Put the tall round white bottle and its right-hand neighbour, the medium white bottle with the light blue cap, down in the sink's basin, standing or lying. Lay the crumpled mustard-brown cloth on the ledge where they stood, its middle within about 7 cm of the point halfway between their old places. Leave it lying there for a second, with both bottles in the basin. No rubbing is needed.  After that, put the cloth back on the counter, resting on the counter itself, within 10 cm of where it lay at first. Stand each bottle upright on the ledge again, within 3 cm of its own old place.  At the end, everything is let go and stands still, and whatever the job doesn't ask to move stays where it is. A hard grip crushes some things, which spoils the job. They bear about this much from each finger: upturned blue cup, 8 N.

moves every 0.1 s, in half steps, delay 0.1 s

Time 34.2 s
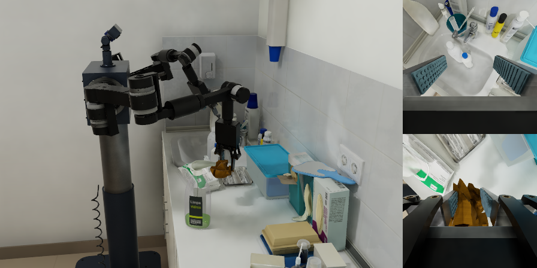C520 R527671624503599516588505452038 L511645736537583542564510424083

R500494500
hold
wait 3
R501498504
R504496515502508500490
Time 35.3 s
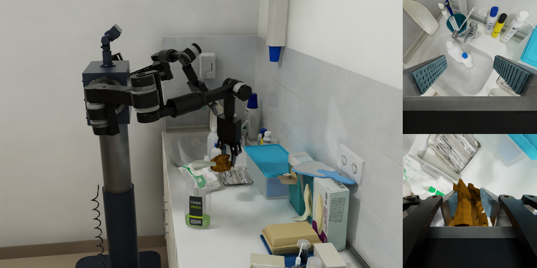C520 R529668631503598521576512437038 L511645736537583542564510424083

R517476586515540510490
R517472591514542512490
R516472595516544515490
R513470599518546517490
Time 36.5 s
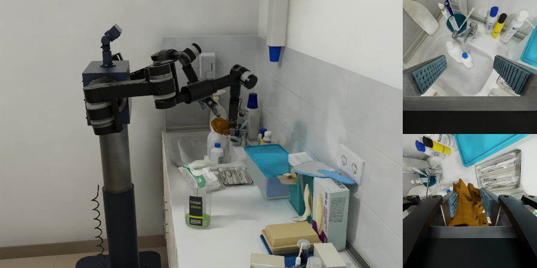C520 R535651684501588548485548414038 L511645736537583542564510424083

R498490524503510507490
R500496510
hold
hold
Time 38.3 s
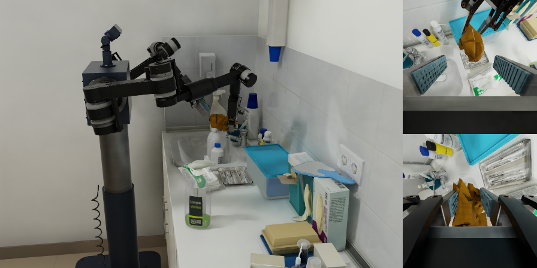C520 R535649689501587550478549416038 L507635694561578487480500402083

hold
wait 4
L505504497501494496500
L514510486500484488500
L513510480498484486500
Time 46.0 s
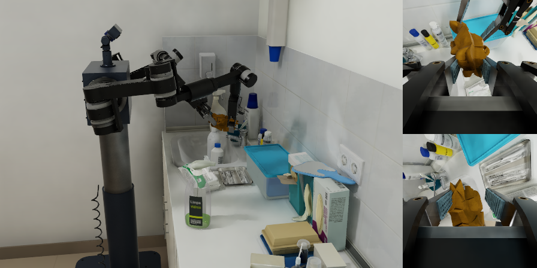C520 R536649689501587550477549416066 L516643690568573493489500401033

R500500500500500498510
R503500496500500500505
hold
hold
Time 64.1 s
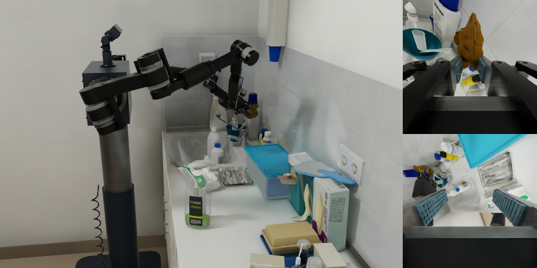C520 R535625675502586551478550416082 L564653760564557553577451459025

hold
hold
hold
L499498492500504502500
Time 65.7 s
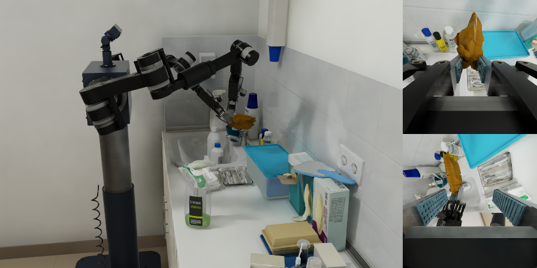C520 R535625675502586551478550416082 L532646702570571496502493400025

L432500455512534504500
L461500476508520501500
L485500492502506500500
hold
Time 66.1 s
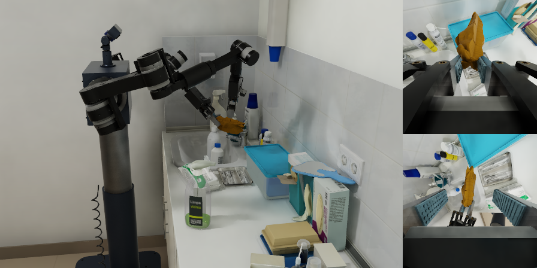C520 R535625675502586551478550416082 L520646693567573487481500402025

hold
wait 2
R505534521
R508606570506502501500
R496658607510502501500
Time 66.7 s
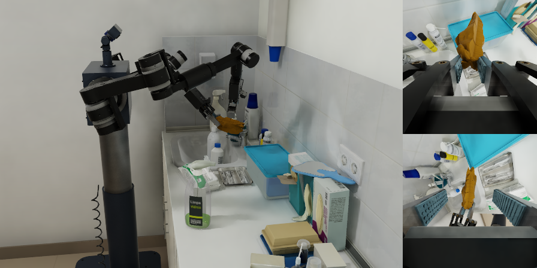C520 R536630679502586552478551417082 L520646693567573487481500402025

R485634589510500503500
R488562541
R497514508
hold
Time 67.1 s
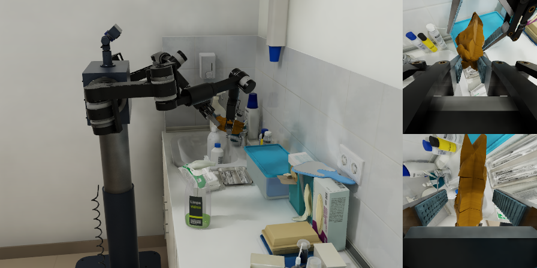C520 R534651693500583556477554419082 L520646693567573487481500402025

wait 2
R500500500500500500493
R500500500500500500493
R500500500500500500493
R500500500500500500486
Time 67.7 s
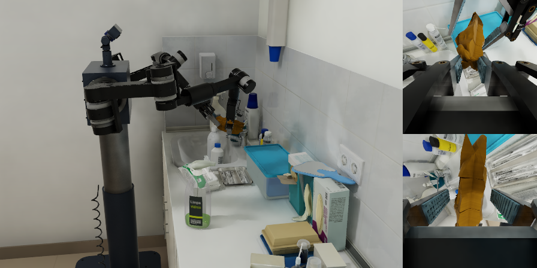C520 R534651693500583556477554419075 L520646693567573487481500402025

R500500500500500500486
R500500500500500500486
R500500500500500500486
R500500500500500500486
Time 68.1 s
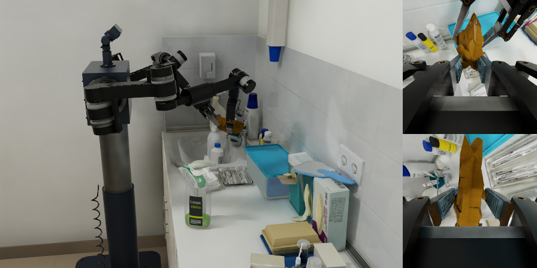C520 R534651693500583556477554419055 L520646693567573487481500402025

R500500500500500500486
R500500500500500500486
R500500500500500500493
R502502500500500498486
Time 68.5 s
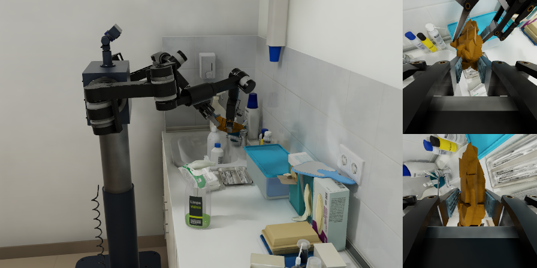C520 R534651694500583556476555420043 L520646693567573487480500402025

R500502500500500500493
R500500498500500500493
R502500500500500500493
hold
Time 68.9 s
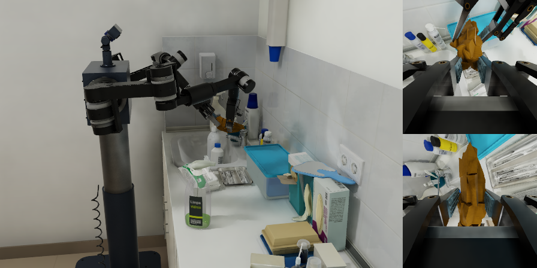C520 R534651694501583556477555420042 L520646693567573487480500402025

hold
hold
L500500500500500500540
L500500500500500500540
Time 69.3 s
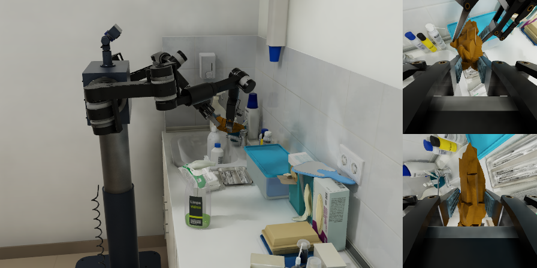C520 R534651693501583556477555420042 L520646693567573487480500402033

L500500500500500500533
L500500500500502500514
L500500500
hold
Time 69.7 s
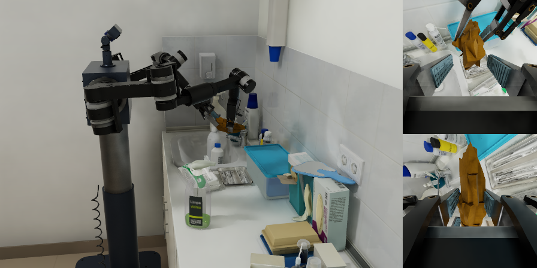C520 R534651693501583556477555420042 L520646694567573487481500402065

hold
hold
hold
hold
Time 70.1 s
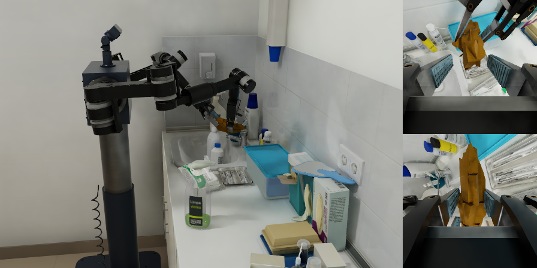C520 R534651693501583556477555420041 L520646694567573487481500402065

hold
hold
L487480506
L454444523
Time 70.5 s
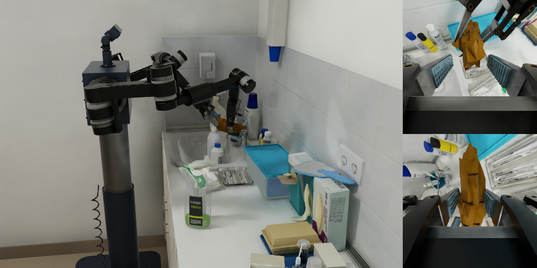C520 R534651693501583556477555420041 L519645694567573486480500402065

L430422538
L438438533
L471472516
L495494503
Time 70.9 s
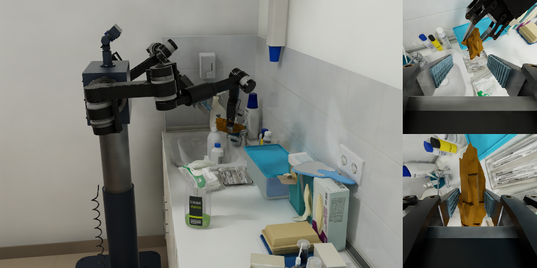C520 R534651693501583556477555420041 L508633699567573486479500402065

hold
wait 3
R500502484496500497490
R507512442490502497490
R512522391483504493490
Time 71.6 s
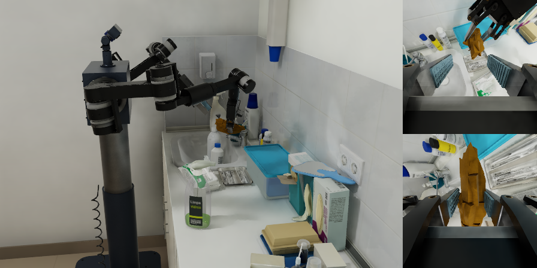C520 R534652690501584554477553418041 L508633699567573486479500402065

R515530347475504490490
R511532318471506490490
R505530307469508489490
R498524312469510489490
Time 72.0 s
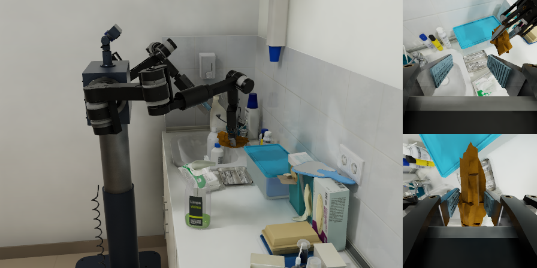C520 R536658658509592538478539411041 L508633699567573486480500402065

R491518333473510492490
R489514369481508493490
R494508422489506494490
R497502469
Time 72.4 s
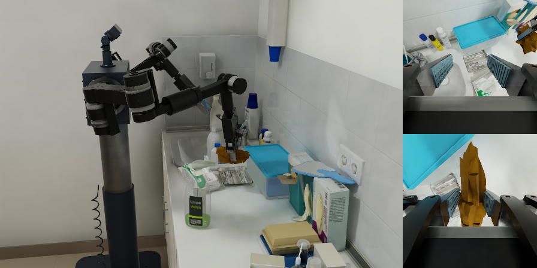C520 R535662627516597520474524407041 L508633699567573486480500402065

R499500494
hold
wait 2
R503524496498500502490
R504584484495500505490
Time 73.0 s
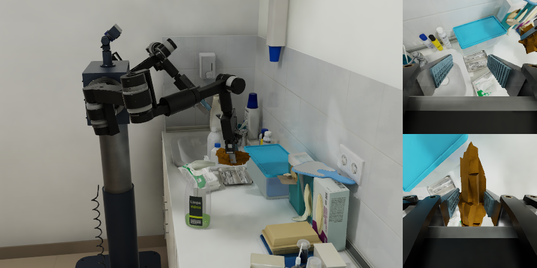C520 R535663624517597519473523406041 L508633699567573486480500402065

R500652472491498509490
R487688464488498510490
R473676464488496510490
R474622472491496509490
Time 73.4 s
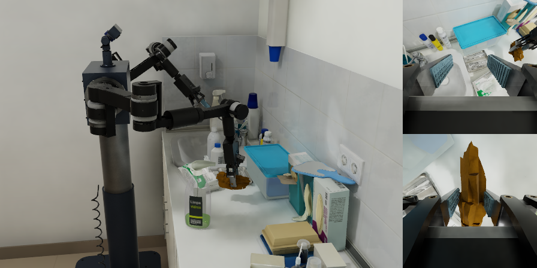C520 R534692619512598513473516405041 L508633699567573486480500402065

R487552490
R494512499
hold
hold
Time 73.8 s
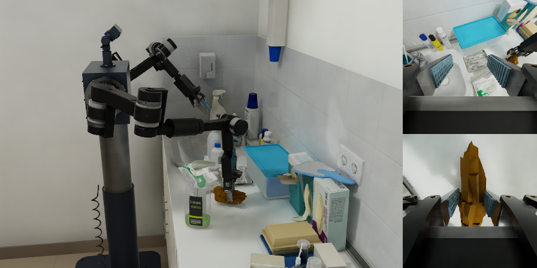C520 R531704616508599510474512404041 L508633699567573486480500402065

hold
R500500500500500500535
R500500500500500500535
R500500500500500500528
R500500500500500500509
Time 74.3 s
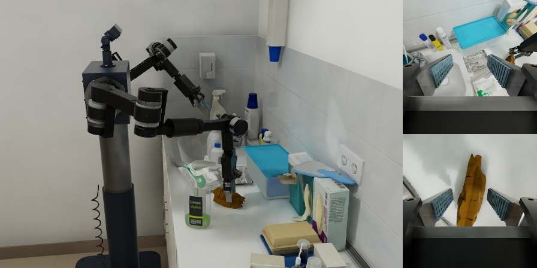C520 R531704616508599510474512404070 L508633699567573486480500402065

hold
hold
hold
hold
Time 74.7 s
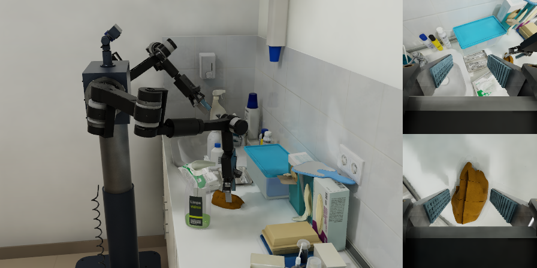C520 R531704616508599510474512404074 L508633699567573486480500402065

hold
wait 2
R504478501
R510424501
R512362502
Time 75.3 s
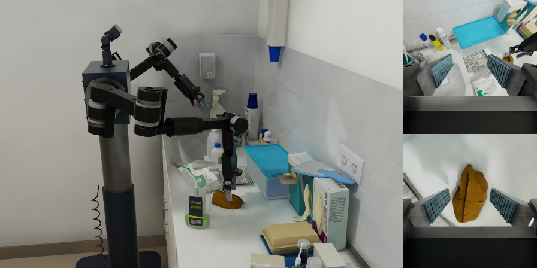C520 R532700616508599510474512404074 L508633699567573486480500402065

R506332501
R496342499
R492392501
R496454501
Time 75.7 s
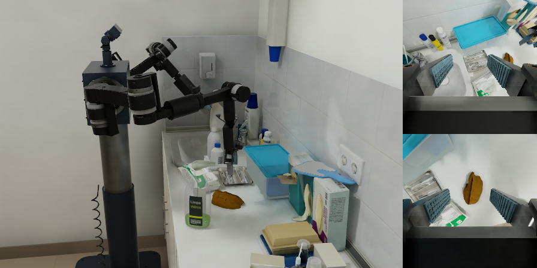C520 R532670616509599510474512404074 L508633699567573486480500402065

R500490500
hold
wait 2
L506504511500492502500
L525512538499472508500
